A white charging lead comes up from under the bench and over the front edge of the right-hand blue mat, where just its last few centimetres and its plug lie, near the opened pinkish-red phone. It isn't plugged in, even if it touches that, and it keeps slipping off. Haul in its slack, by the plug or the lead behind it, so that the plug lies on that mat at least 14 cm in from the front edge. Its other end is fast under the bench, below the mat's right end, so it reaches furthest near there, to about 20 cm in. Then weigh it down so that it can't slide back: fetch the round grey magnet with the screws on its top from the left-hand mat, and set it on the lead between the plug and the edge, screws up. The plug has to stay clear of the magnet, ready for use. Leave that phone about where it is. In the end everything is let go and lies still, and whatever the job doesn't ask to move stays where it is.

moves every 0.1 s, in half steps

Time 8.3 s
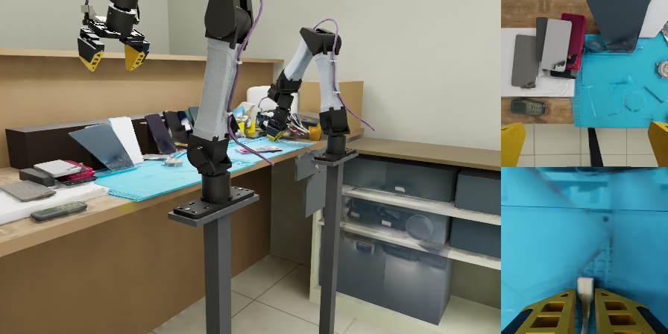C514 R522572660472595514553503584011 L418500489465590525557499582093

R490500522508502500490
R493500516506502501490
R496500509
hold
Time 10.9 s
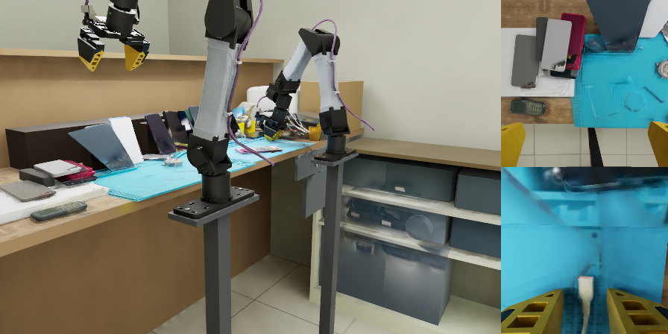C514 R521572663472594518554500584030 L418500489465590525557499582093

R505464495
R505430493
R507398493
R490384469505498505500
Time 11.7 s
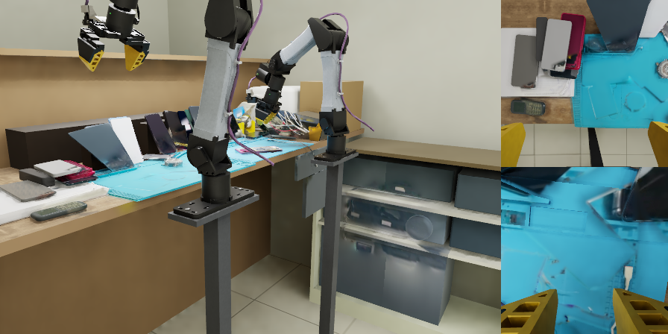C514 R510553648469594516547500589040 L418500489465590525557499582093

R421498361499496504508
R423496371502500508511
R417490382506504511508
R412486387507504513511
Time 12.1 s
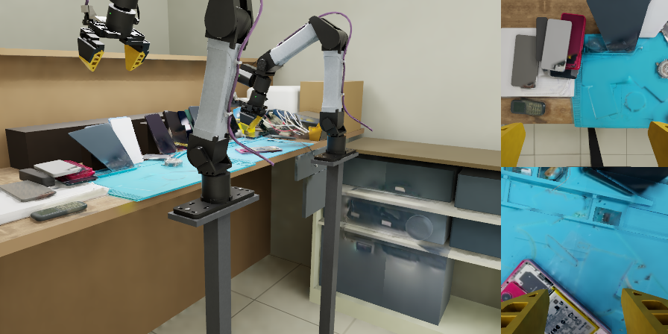C514 R497555626469594512539501592052 L418500489465590525557499582093

R408484390507504515507
R405486393507506515511
R396486397507506517508
R387486396507506517511
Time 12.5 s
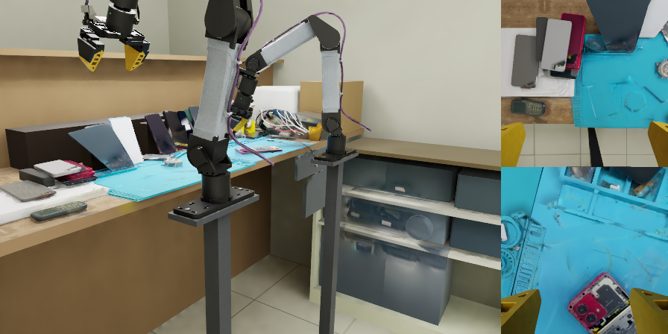C514 R481554601466593511532500595067 L418500489465590525557499582093

R387486396506504517507
R387484394506504517510
R389484394506502517507
R393490393505502515511
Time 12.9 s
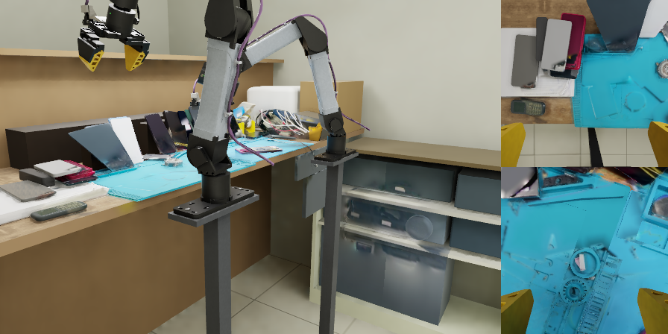C514 R463553580460591511526500596080 L418500489465590525557499582093

R399494394505502513508
R414508405504504509507
R426520417505504505500
R440534435504506501500
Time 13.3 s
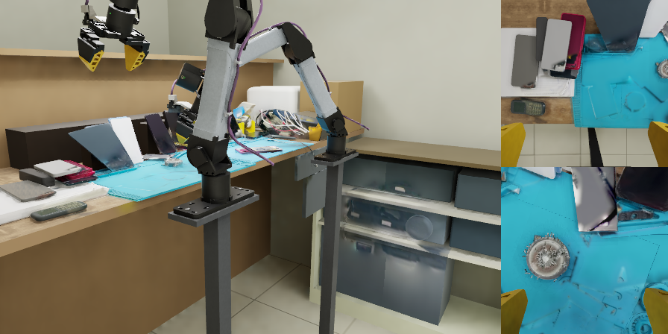C514 R448555561455589510523501597087 L418500489465590525557499582093

R448542443504508501500
R462538461504508501500
R472530473504508501500
R484514491504508501500
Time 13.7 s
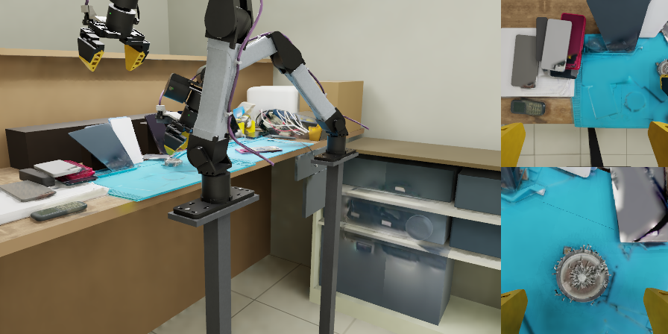C514 R442562553456589511523500597087 L418500489465590525557499582093

R489502504503508504500
R494498509502506502500
R496500511
R496500511
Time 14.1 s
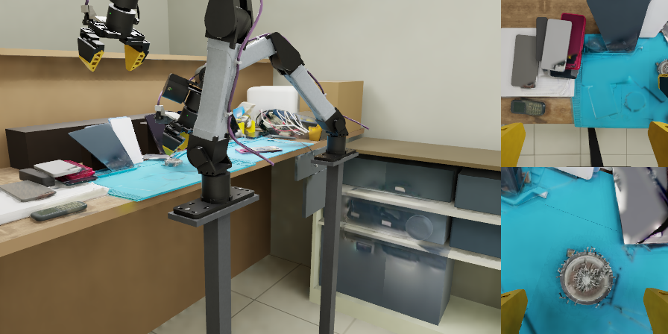C514 R441562552456589511525500597088 L418500489465590525557499582093

R496502511
R496502509
R496502509
R497502507
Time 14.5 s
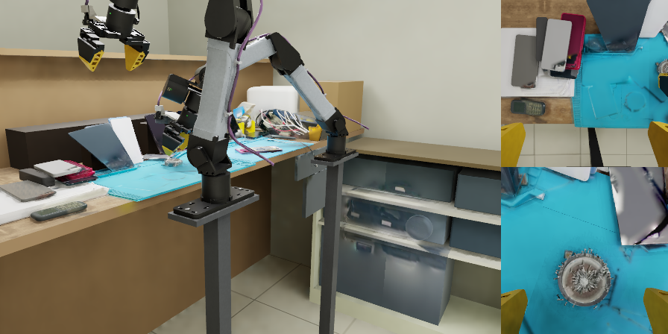C514 R441562553456589513526499597088 L418500489465590525557499582093

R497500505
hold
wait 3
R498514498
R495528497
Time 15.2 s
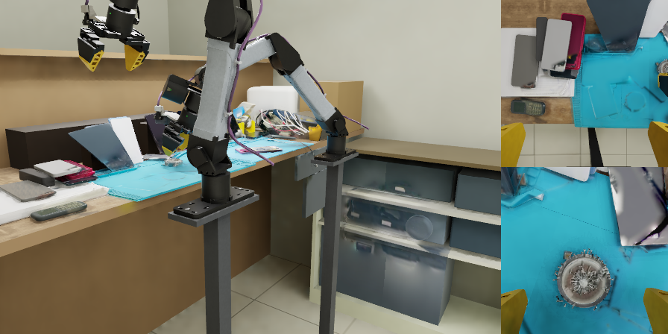C514 R441562553456589513526499597088 L418500489465590525557499582093

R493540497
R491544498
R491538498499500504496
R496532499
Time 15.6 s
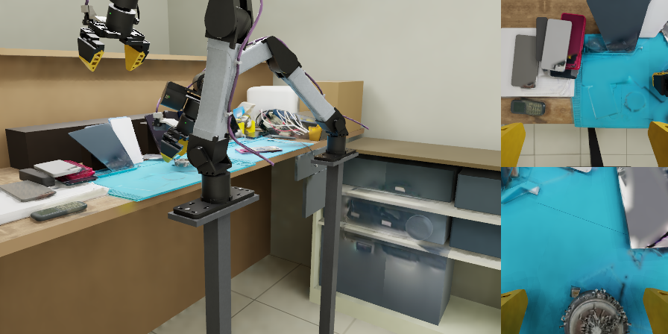C514 R440567552456589513526499597086 L418500489465590525557499582093

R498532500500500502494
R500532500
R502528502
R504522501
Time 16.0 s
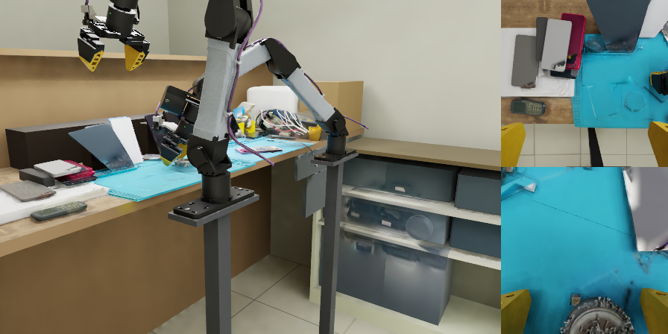C514 R439570552456589513526499597082 L418500489465590525557499582093

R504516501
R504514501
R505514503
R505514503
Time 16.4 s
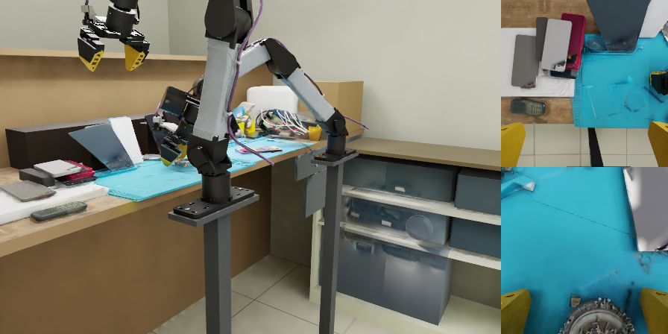C514 R440570553455589513526499597082 L418500489465590525557499582093

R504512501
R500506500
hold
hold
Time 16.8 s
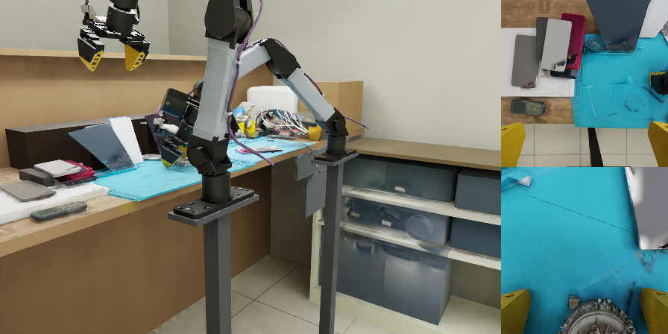C514 R440571553455588513526499597082 L418500489465590525557499582093

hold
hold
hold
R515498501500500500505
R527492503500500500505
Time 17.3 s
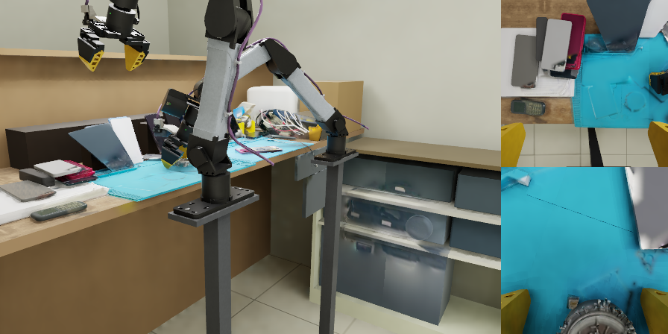C514 R440572553454588513526499596084 L418500489465590525557499582093

R535492503
R543494502
R545496499501498494500
R546498495501498494500
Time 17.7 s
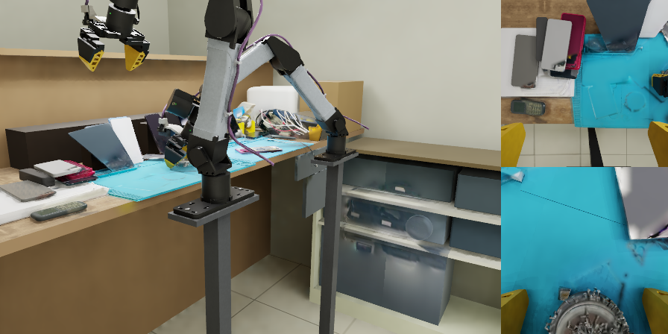C514 R442572554451586514527500596086 L418500489465590525557499582093

R540498494498498492500
R535498493498498490500
R531498492498498490500
R531500494500498488500
R533500493500498488500
R533500493500498488500
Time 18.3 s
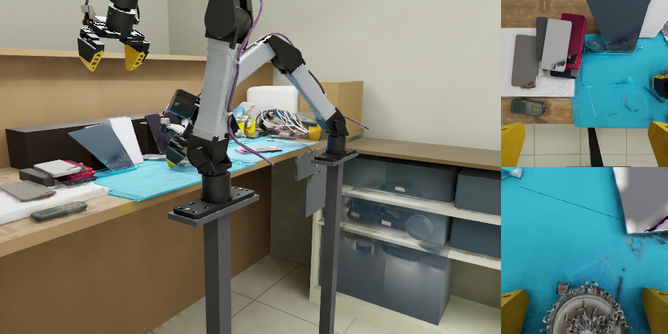C514 R443572554451586514527500596086 L418500489465590525557499582093

R531498494498498490500
R525498493498496490500
R517498494498496492500
R507498496499496494500
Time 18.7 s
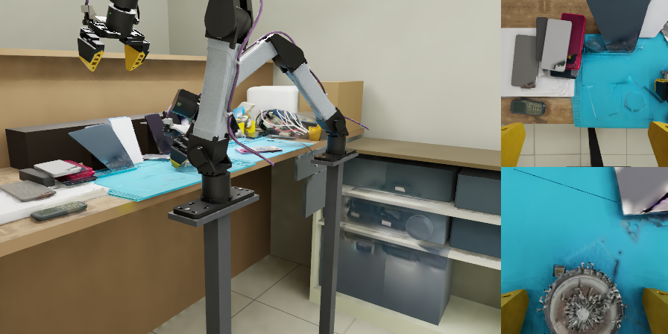C514 R447572553454588514528499596086 L418500489465590525557499582093

R503498495
hold
R497498496
R495498497
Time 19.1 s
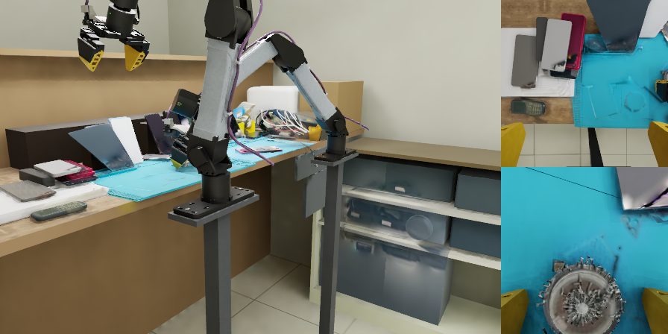C514 R447572553455588513527499596086 L418500489465590525557499582093

R495498497
R493498497500498502460
R492498500501498504460
R492498502501500504460
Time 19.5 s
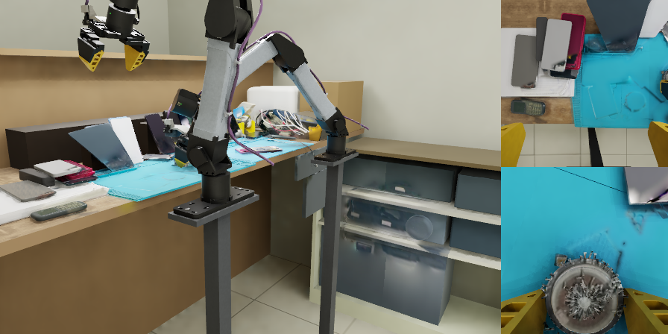C514 R448572552456589512525499597054 L418500489465590525557499582093

R489498504501502506460
R489498504501502506460
R491498504501502506460
R495486503
R498474502
R504454501
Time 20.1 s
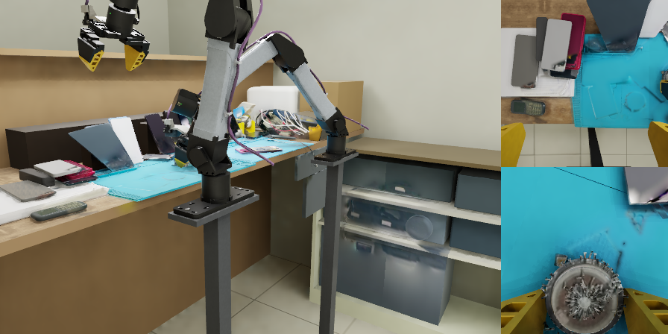C514 R448572552456589512525499597054 L418500489465590525557499582093

R510434500
R510426498
R501418496498502509490
R487422495497504515490
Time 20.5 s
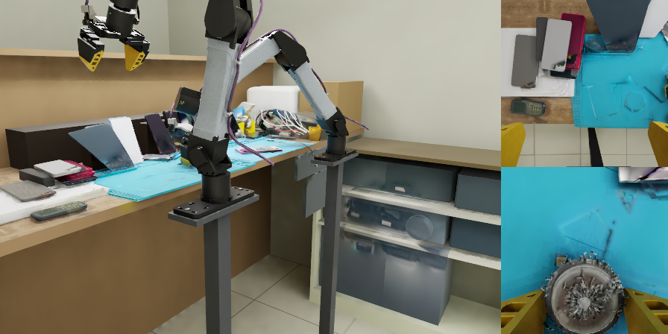C514 R453570553462591514524495597054 L418500489465590525557499582093

R478428494495504517490
R472432491494504520490
R470432492494504522490
R467432490495504524490
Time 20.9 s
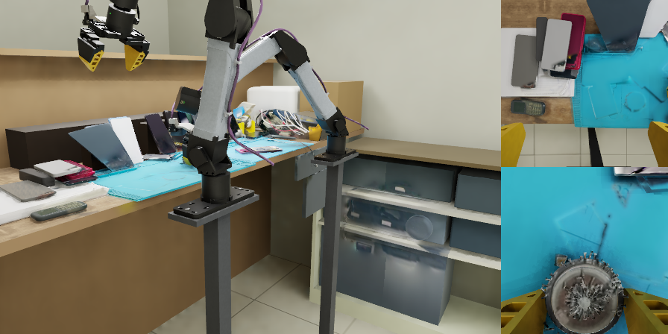C514 R454569553464592515524494597054 L418500489465590525557499582093

R465432491495504524490
R467438490494504522490
R472454493495504517490
R484480499498504511490
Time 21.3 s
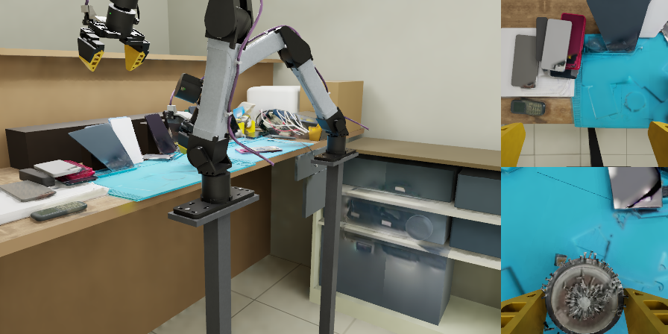C514 R451561552456589512525499597054 L418500489465590525557499582093

R492500502
R496508503
R496510503
R498510502
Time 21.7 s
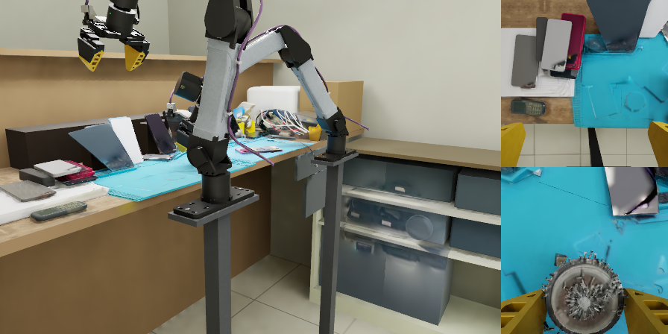C514 R450560552455588512526500597054 L418500489465590525557499582093

R500510502
R502512502
R504512501
R504512501
R504512501
R504512501
R504512501
R504512501
R504512501
R504512501
R504510501
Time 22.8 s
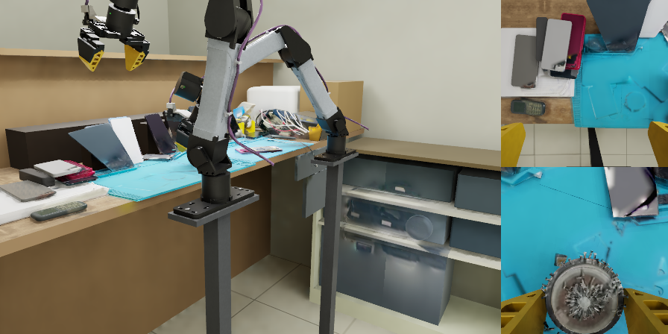C514 R450560552454588513526500597054 L418500489465590525557499582093

R504510501
R502508502
R502508500
R500506500
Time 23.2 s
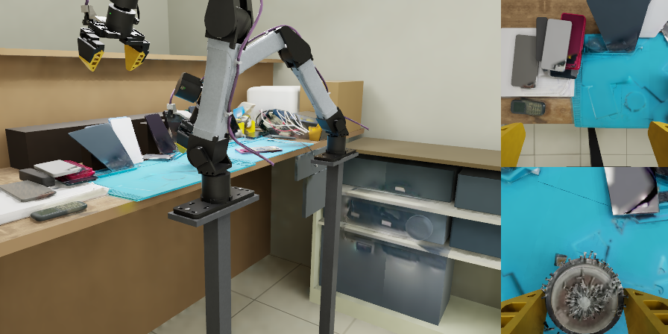C514 R450560552455588513526499597054 L418500489465590525557499582093

hold
hold
hold
hold
R511498514
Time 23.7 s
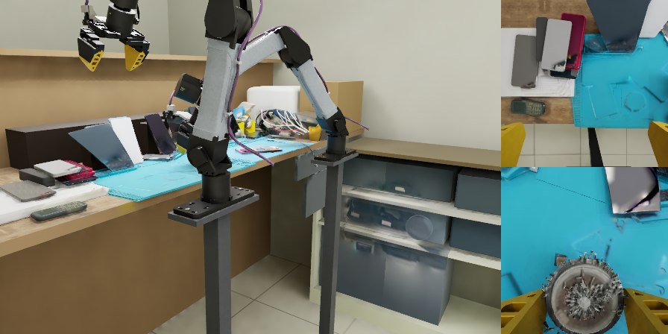C514 R450561552455588513526499597054 L418500489465590525557499582093

R522496528500502500490
R544492556500506500490
R556470574499508504490
R564442603496512513490
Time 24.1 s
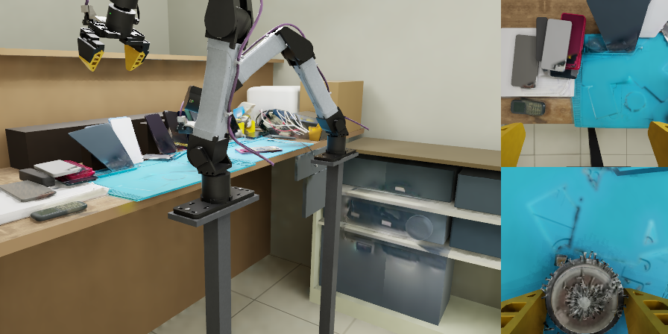C514 R461569560463591517529494596054 L418500489465590525557499582093

R565428620493514518490
R570434627493512518490
R576448623495510515490
R581462616494508511490
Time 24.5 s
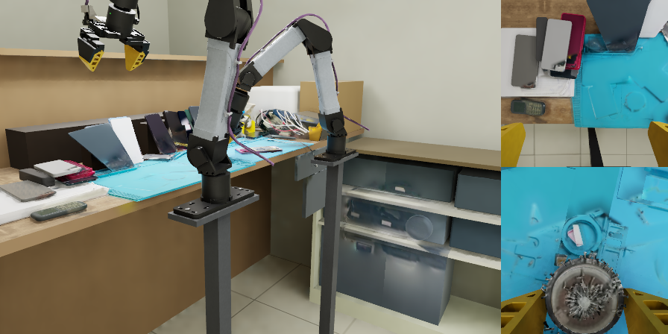C514 R474564579462590521539495592054 L418500489465590525557499582093

R582468612494508511490
R582470612494508511490
R580470612496506511490
R582474612496506511490
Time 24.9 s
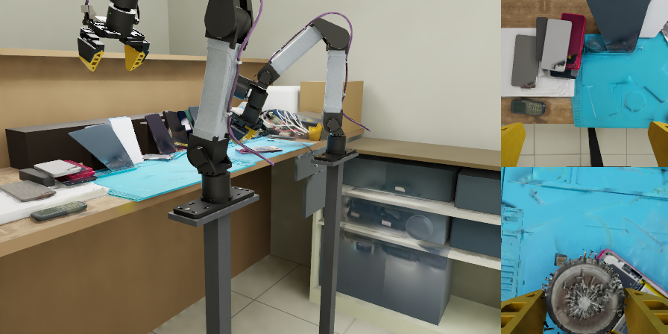C514 R492562603464590526551495586054 L418500489465590525557499582093

R583478610496504511490
R590484602496502511490
R593486598498500511490
R595490589498494511490
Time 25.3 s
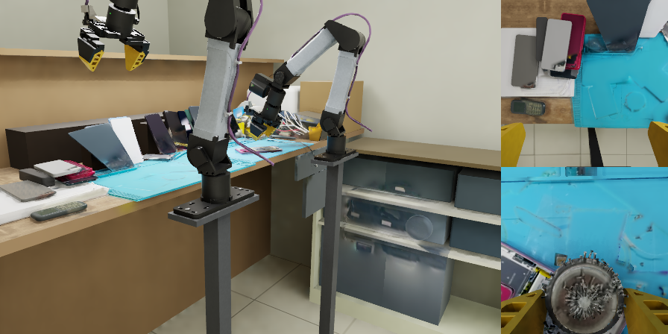C514 R508563621468590529560496580054 L418500489465590525557499582093

R597492585498490511490
R599494576500486512490
R600496570500482512490
R584494554503480514490
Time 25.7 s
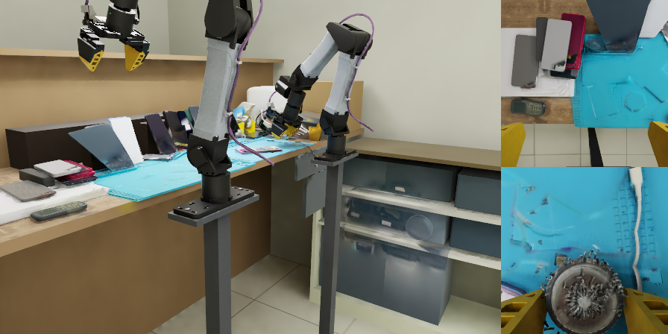C514 R533565639472591530568497573054 L418500489465590525557499582093

R568492545503478516490
R540492525503476514490
R521494514501476514490
R498492502501478514490
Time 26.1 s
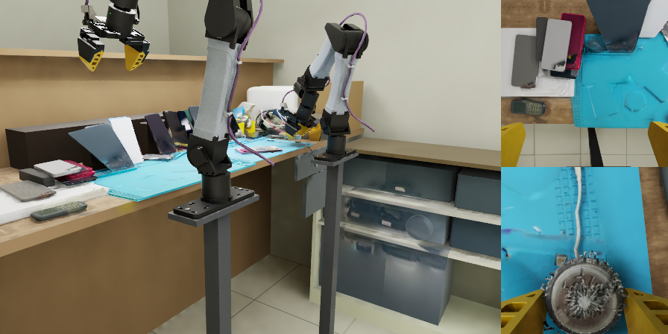C514 R544566645471591530566497575054 L418500489465590525557499582093

R485488499501480514490
R479484498501484514490
R479484498501488514490
R481484498501490514490
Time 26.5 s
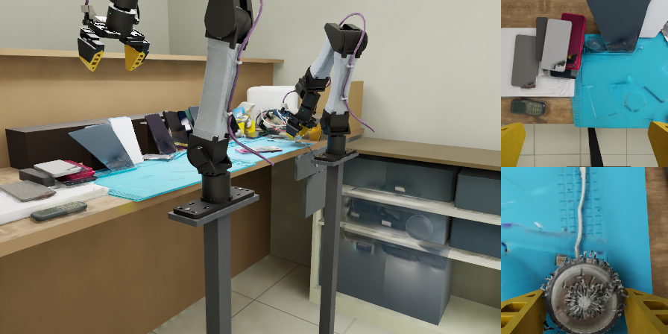C514 R544567645469591529563497578054 L418500489465590525557499582093

R482482500501492514490
R484484499500492512490
R486484501502494510490
R490486502502496508490
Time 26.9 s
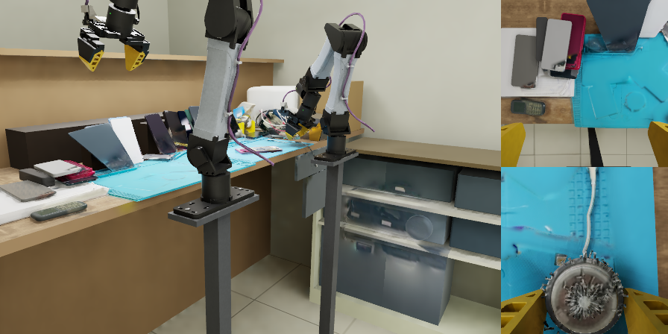C514 R542566644465590527561500580054 L418500489465590525557499582093

R495488503
R497488505
R498490502
R500494500
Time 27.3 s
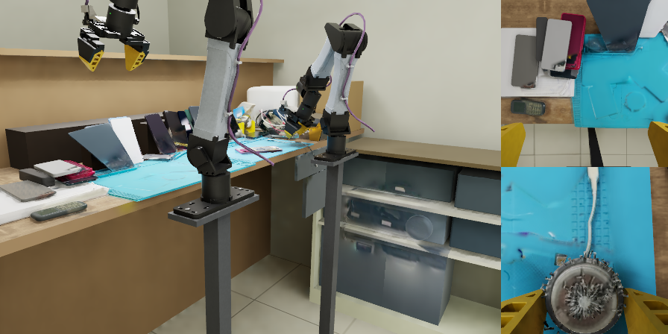C514 R541565645462588528560501580054 L418500489465590525557499582093

hold
hold
hold
hold
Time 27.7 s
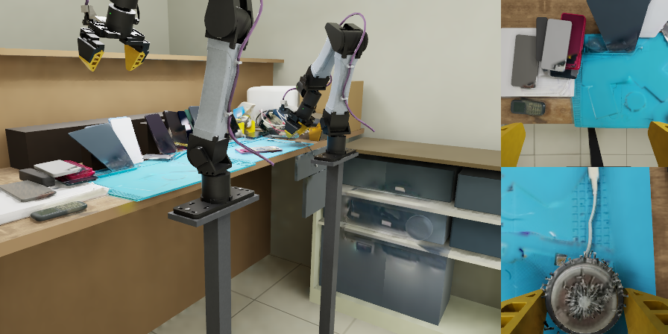C514 R541565645462588528560501580054 L418500489465590525557499582093

hold
R495512507
R490522512
R487532519
R486540523
R486536521
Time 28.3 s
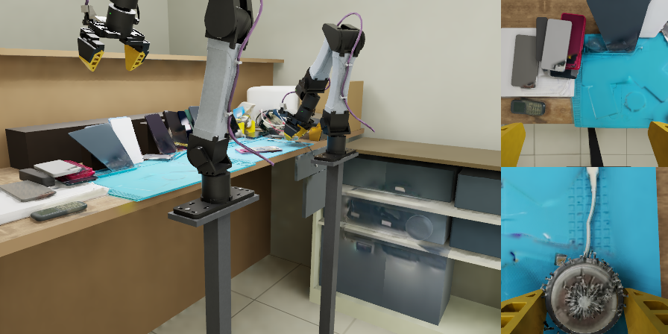C514 R541568646462589526559502580054 L418500489465590525557499582093

R487530517
R492528512
R495530507
R498530500
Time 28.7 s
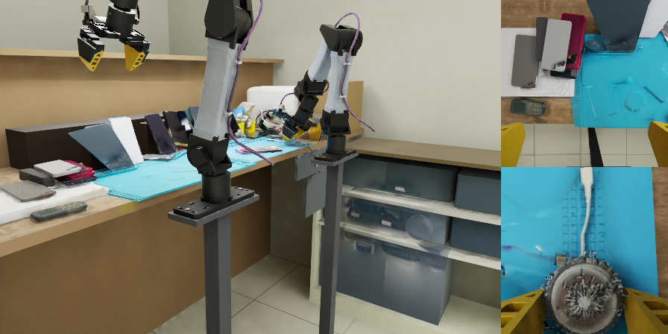C514 R539569649461588528559500580054 L418500489465590525557499582093

R499528496
R500526492497504496490
R502526489495504497490
R502528489495504495490
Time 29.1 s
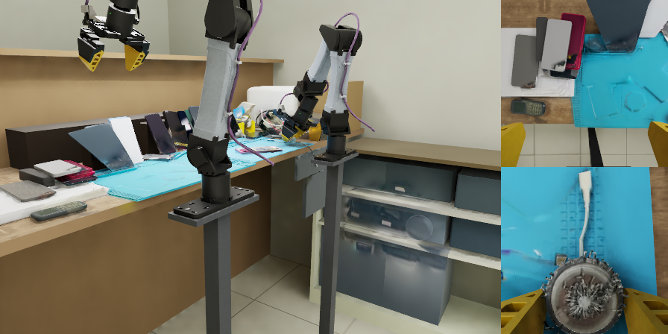C514 R539569649461587529560500580054 L418500489465590525557499582093

R504528489495504495490
R504524491497504495490
R505514495
R505508497
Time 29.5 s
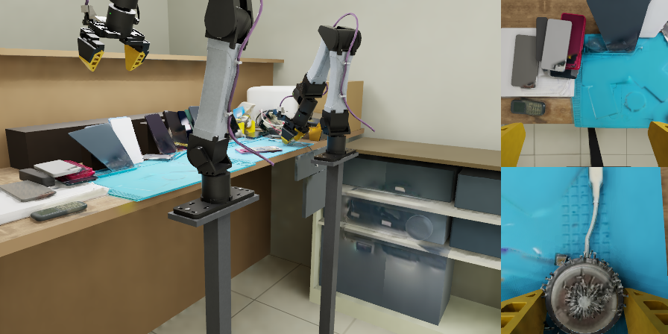C514 R538571648462588528560501580054 L418500489465590525557499582093

R505508497
R505508497
R505508495500500498525
R505508495500500498525
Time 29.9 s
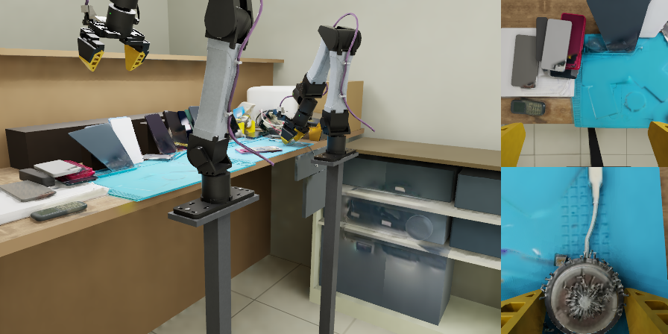C514 R538572649461588529561501579056 L418500489465590525557499582093

R505508495499500496522
R505504495
R503504495
R503504495
R503488495
R503474495
